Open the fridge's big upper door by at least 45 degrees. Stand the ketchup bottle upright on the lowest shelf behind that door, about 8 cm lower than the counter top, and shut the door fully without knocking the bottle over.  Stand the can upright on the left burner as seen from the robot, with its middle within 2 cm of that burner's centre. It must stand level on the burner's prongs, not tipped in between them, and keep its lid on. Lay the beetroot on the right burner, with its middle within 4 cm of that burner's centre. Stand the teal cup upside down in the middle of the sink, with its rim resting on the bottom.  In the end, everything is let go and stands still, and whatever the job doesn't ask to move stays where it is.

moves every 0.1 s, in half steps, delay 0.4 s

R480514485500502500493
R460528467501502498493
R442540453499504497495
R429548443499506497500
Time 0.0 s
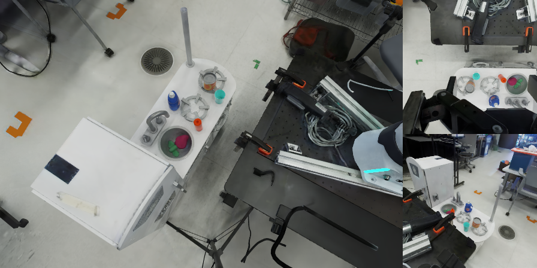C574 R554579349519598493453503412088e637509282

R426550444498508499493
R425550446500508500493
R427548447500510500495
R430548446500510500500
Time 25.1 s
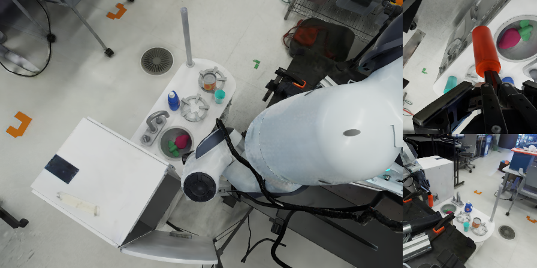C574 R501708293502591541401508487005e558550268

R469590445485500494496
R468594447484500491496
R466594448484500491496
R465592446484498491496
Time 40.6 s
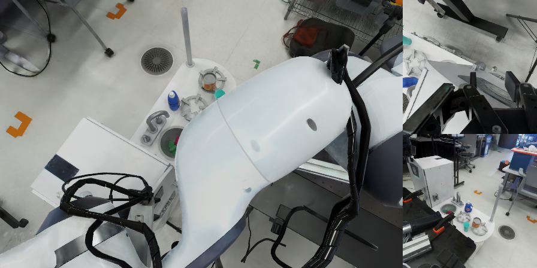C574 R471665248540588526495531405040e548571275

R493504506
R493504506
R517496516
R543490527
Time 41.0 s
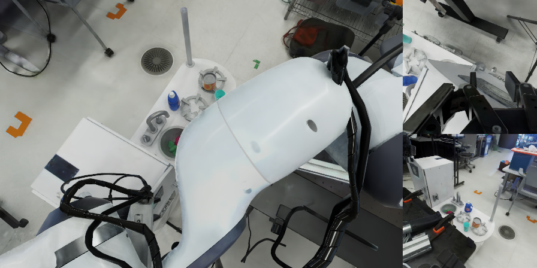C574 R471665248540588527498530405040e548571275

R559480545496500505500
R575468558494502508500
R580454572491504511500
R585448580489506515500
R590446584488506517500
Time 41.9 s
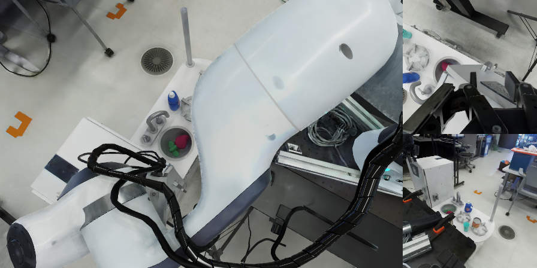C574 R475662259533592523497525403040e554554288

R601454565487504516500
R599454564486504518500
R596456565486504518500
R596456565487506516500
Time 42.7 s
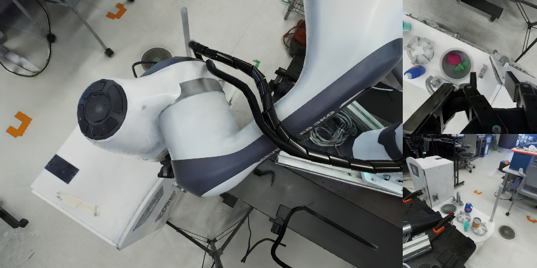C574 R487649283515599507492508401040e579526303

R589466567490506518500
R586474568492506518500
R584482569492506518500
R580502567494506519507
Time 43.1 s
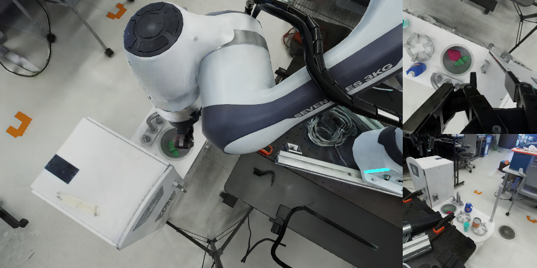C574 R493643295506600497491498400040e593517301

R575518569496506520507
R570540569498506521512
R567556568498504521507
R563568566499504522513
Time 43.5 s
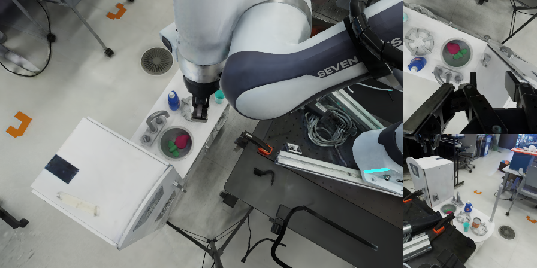C574 R500637306496599489492489401041e603512295

R559572565498504521508
R556574563498504521514
R553576564496504520508
R550578565495504522513
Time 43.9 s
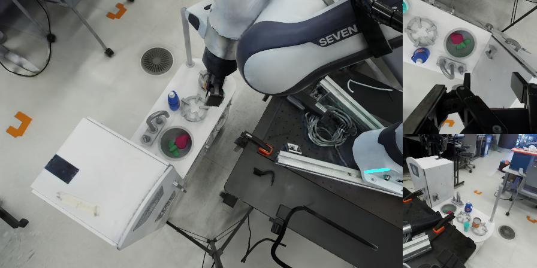C574 R505641317483598487494485401055e607511293

R549578564495504522507
R547580564496504520516
R544580560495504517511
R531580555496504514508
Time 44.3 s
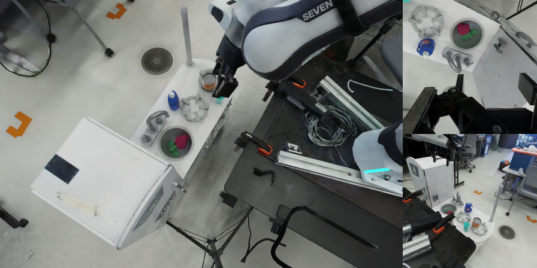C574 R509649327470594485497484401071e605512298

R519580552496504509500
R506584546498504504500
R500588541499506497500
R496592540501506494500
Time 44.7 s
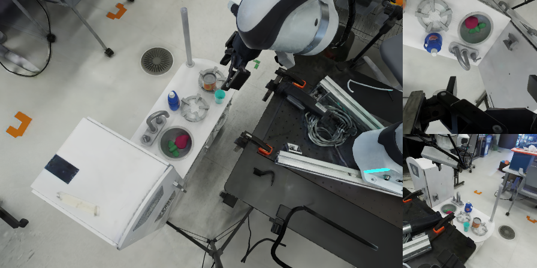C574 R514659338460590484500482402088e602516309

R496594540502506490500
R496596540503506488500
R495594537503506488500
R495594537503508488500
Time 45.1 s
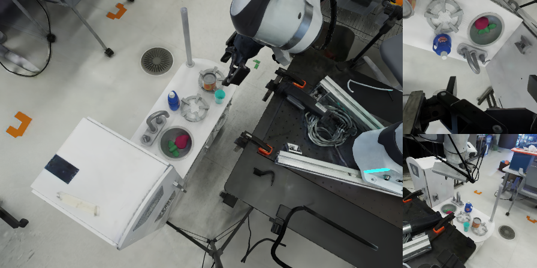C574 R515669347458589484501483401088e599523322

R494592539503510488500
R494590539503510488500
R493590541503512488500
R492590540503512488500
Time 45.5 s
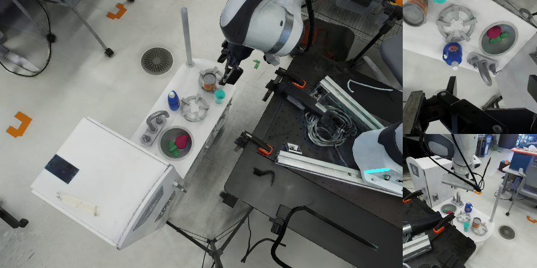C574 R514682354462591486502486401088e592532331

R492590540503512488500
R492590540504512486500
R492590540503512488500
R491590537503512488500
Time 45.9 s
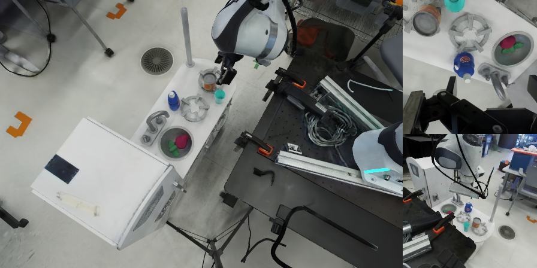C574 R513695362467594489502489401088e584542336

R491590537500510489500
R491590537500512489500
R491590537500512489500
R491590537500512489500
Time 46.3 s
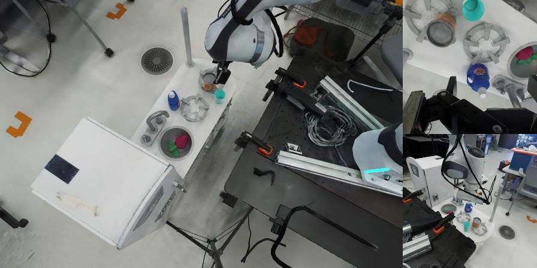C574 R511707369472596493501493400088e576552337

R491592537498512488500
R492568523497512492500
R493564521497512492500
R495560517497512492500
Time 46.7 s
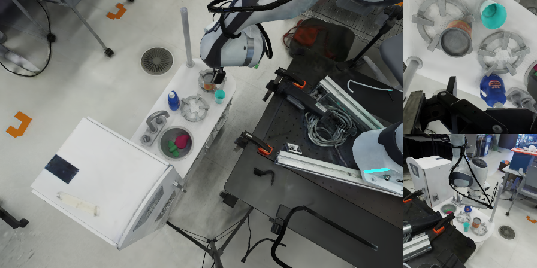C574 R510719377477597497501497400088e569563337

R497556516497512492500
R501544509498514495500
R502542505497514497500
R505538504495514496500
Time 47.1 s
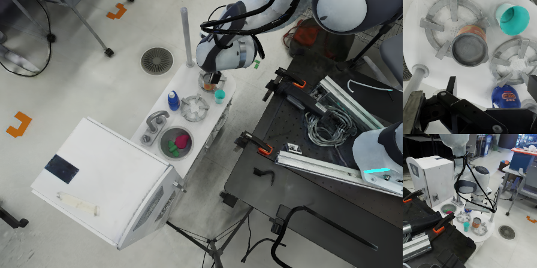C574 R508728382481598499501499400088e565574335

R505534504495514496500
R507532503495514496500
R506530501495514496500
R509526495495514496500
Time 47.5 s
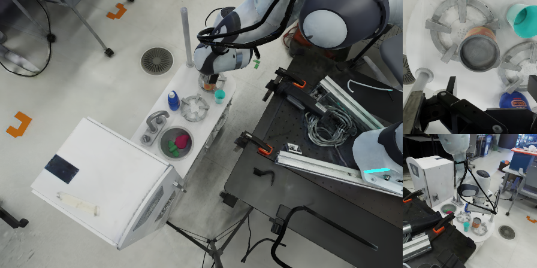C574 R507734386483599501502501400088e562580334

R509526495495514496500
R509526495494514498500
R509524495493514497500
R511520494493514497500
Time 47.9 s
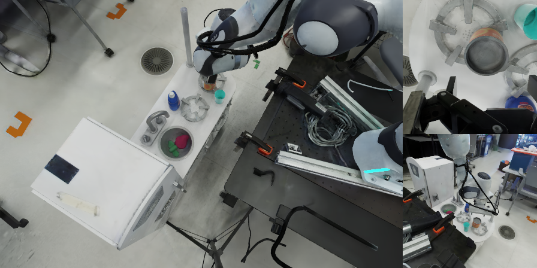C574 R506737388484599502502502400088e562584334

R512516492493514497500
R513512490494514498500
R513510486494514498500
R513510486494514498500
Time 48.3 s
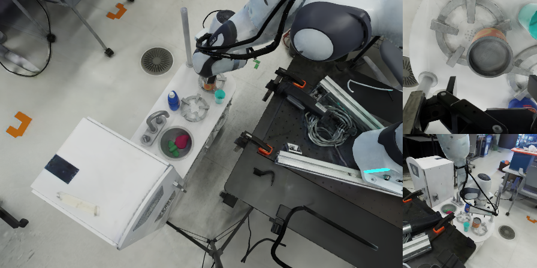C574 R506739389485599502502502400088e561587334

R514510487494514498500
R514508488494512498500
R511506490494508498500
R507500494496506498500
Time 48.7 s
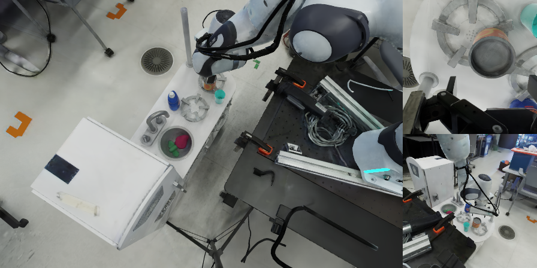C574 R505740389485599502501502400088e561588334

R505498498
R503496499
R503496499
R503496499
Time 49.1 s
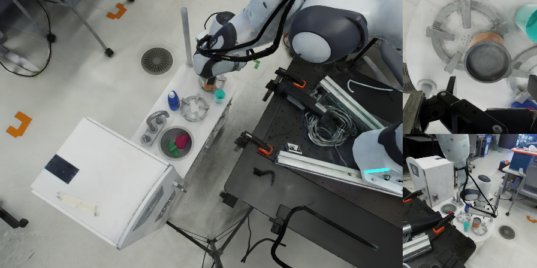C574 R507741388486599501496500400088e561588334

R503496499
R503496499
R503496499
R503496499
R503496499
R501496498
R501496498
R499496497
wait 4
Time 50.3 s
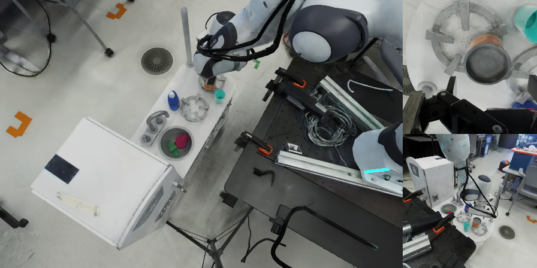C574 R507741388487599500495500400088e561588334

hold
R503516499494486499500
R504530500489474500500
R502544505487468501500
R496558514486468503500
R491568516489474504500
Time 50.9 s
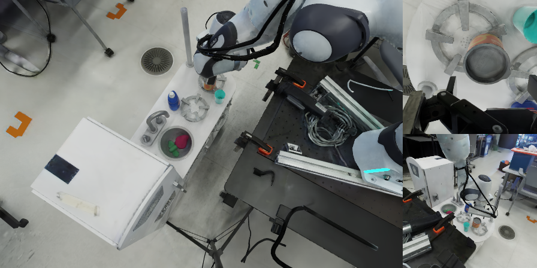C574 R508741388487599500496499400088e562588334

R486572513494480504500
R481570509498484506500
R478562506499490506500
R477554508501494507500
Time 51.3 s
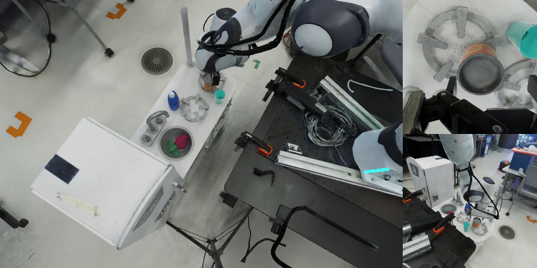C574 R511744386490599490509491401088e564590337

R479546508502496505500
R480542511502496505500
R483534510500496504500
R483534510
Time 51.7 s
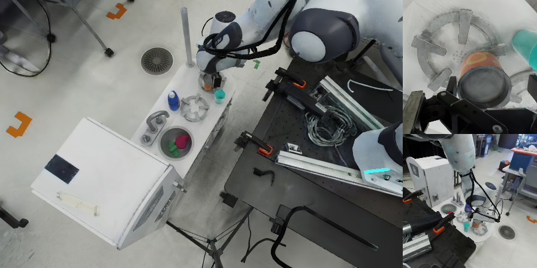C574 R511751386491599487515489402088e565597338

R484534511
R484532511
R487530510
R487526510
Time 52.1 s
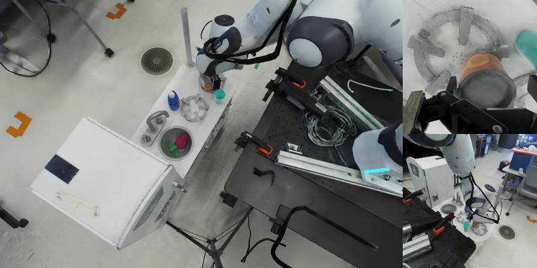C574 R510754386491599487516488402088e566601338

R488522508
R488520508502498505460
R488518508502498505460
R487516510502498505460
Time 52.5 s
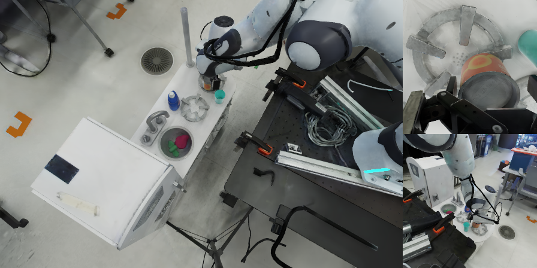C574 R510756386491599487517488402088e566604338

R487510510502500505460
R487504510503500503460
R491502505501500503460
R495502502502500501460
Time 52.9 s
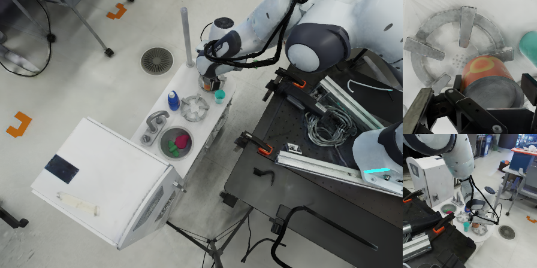C574 R510758386491599486517488402070e567605338

R498502499502500501460
R498502499
hold
hold
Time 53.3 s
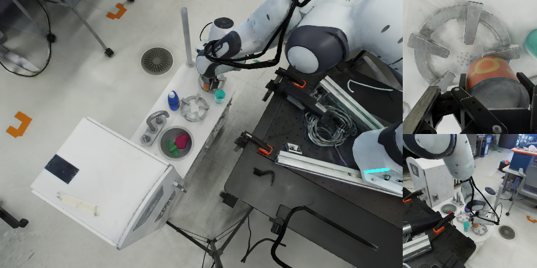C574 R509758387489599487517489402064e567607338

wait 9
R496480494502498501490
R494456489504496500490
R485444474506496501490
R483430458507494499490
R479430437508494497490
R477432423509494495490
R478444414509496495490
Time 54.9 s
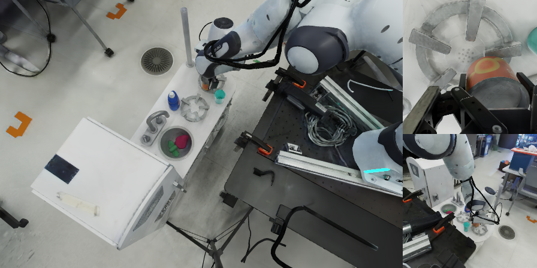C574 R507757387488599488518490402064e567606338

R481456413507498494490
R484470415507500494490
R485480419507502494490
R485490428507504494490
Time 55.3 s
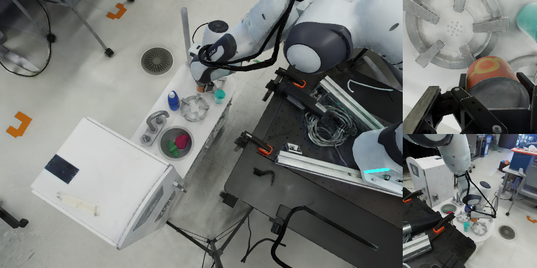C574 R501752380487599491523494403064e563601334

R489496439506504496490
R494496458508504497490
R501504472508504497490
R505508483506506496490
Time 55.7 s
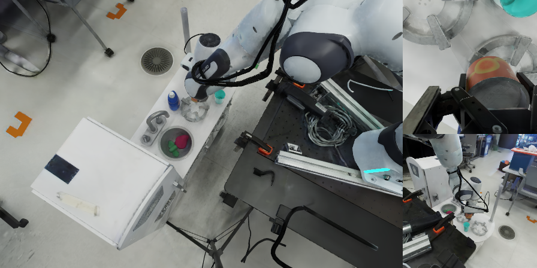C574 R494751368488599493527496404064e558598328

R507510490506506496490
R503506497506506496490
R501506503507506499490
R499506506507506499490
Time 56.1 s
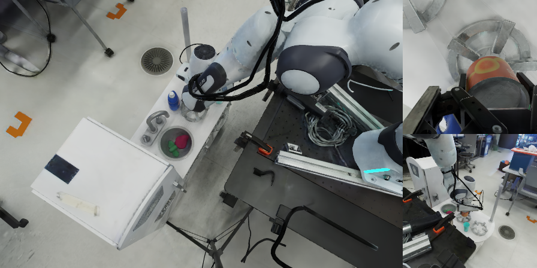C574 R491753360488599494528497404064e555599324

R501508509507506499490
R501506509505506498490
R501506509505506498490
R499504508505506498490
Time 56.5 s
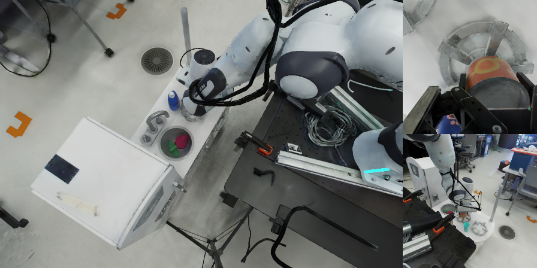C574 R492756357489599494528497404064e555601323

R501500509505506498490
R501496509505504498490
R503496508505504498490
R503496508505504498490
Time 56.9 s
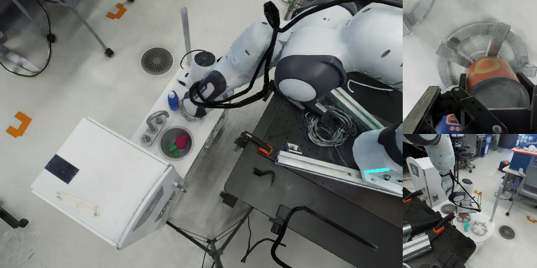C574 R492758357489599494528497404064e555603322

R503496508505504498490
R503496508505504498490
R502496505505502498490
R503496503
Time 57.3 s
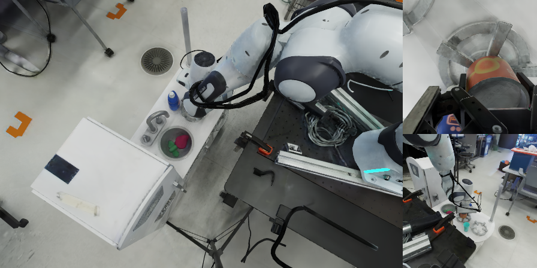C574 R491758358488599494528497404064e555604322

R502496501
R503496499
R504496500
R504498500
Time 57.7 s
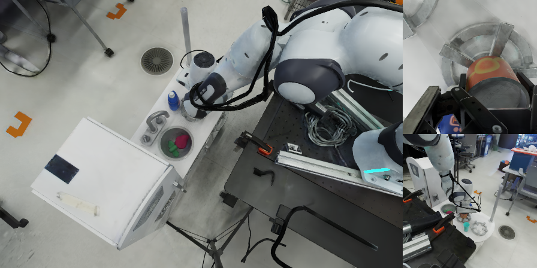C574 R492758359489599496526499403064e555604321

R505498498
R503498497
R503498497
R503496497
R501496498
R501496498
R501496498
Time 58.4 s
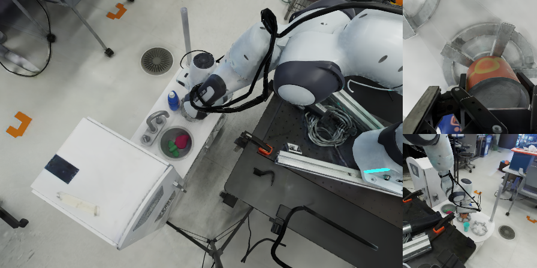C574 R492758359489599497526500403064e555604321

R501496498
R501496498
R501496498
hold
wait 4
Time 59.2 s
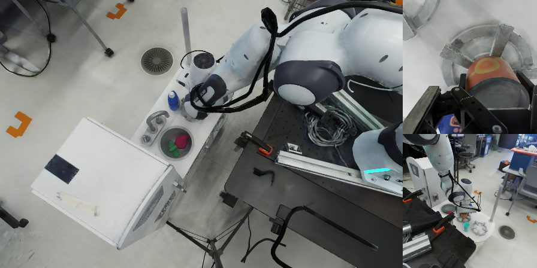C574 R492758359489599497526500403064e555603321

hold
R498502499498500499523
R498502499498500499523
R498502499498500499523
R498502499498502499516
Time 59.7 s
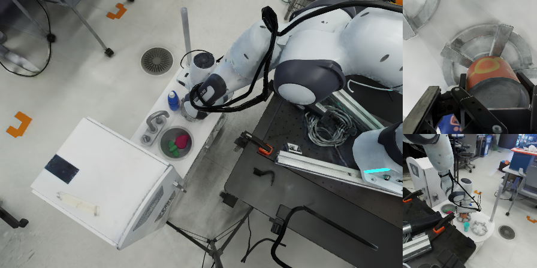C574 R492758359489599497526500403064e555603321

R498502499498502499507
hold
hold
hold
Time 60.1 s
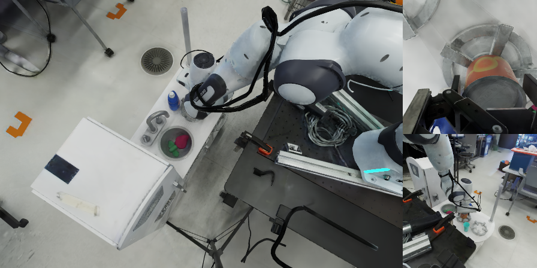C574 R492758359490599497526500403083e555603321

hold
hold
hold
hold
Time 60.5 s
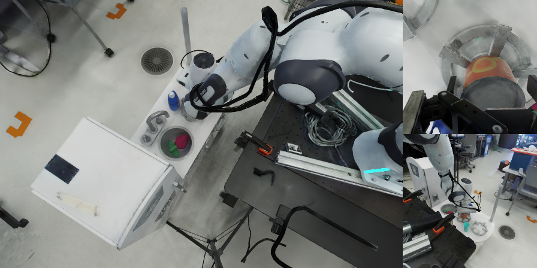C574 R492758358490599497526499403087e555603321

R497472501
R494444498
R493428486502496501500
R497420471
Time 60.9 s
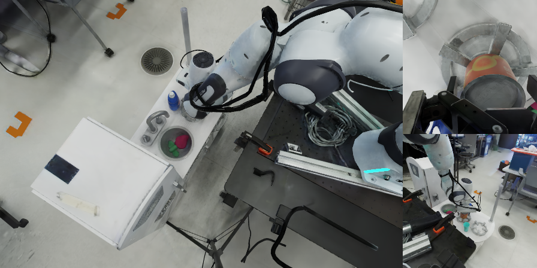C574 R492757358490599496525499403087e555602321

R500436445502490501492
R503454427504486500492
R503474412506480501494
R504488406508478501500
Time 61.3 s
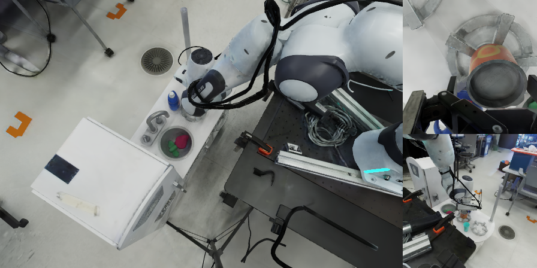C574 R489752359488599497525500403087e554599321

R502494403509478504493
R501496407509476504493
R496498413509476504495
R494498419509476504500
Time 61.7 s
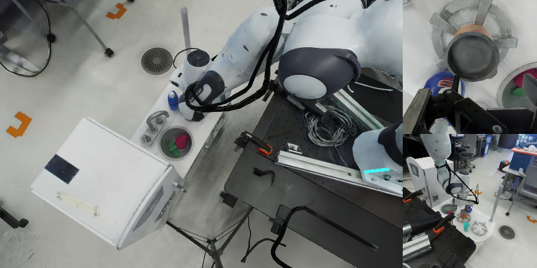C574 R486746350488599496531499405078e552592318

R497496446507482503500
R492504457506482502500
R489510465505482504500
R485514470503482503500
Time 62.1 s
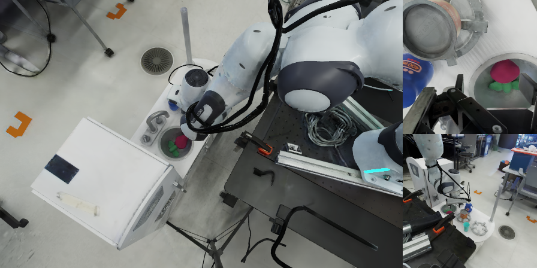C574 R484747335487599496540502408071e550591312

R488514477503486503500
R486520483503486503500
R482524486503488503500
R481526488503488503500
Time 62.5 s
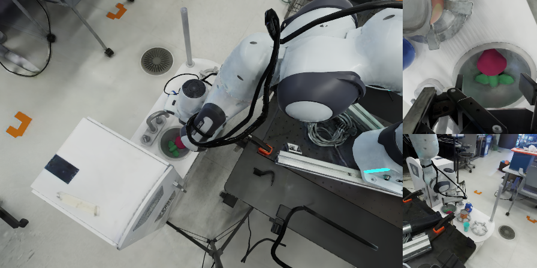C574 R482747327487599496546503411071e549591308

R481526488501488503500
R482526486501486503500
R485520489502488501500
R484520491502488501500
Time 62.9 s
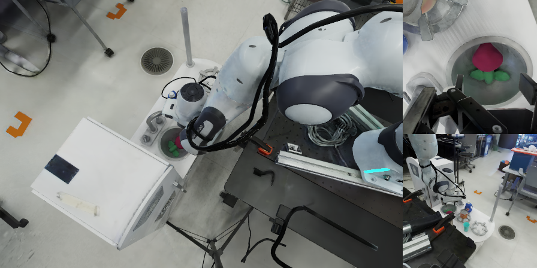C574 R480748324486599495549503413071e548592307

R484520491502488501500
R486520492501490503500
R492518494503490503500
R495516496504492502500
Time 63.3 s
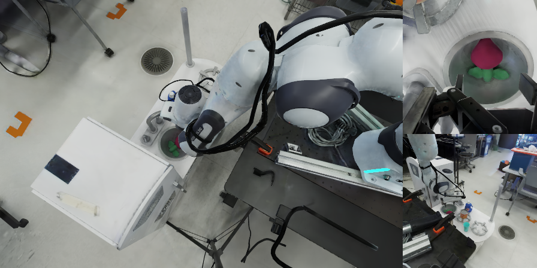C574 R478750323486599494552502414071e548595307

R495514496504492502500
R494512498504492502500
R496512498504492502500
R498510499502494501500
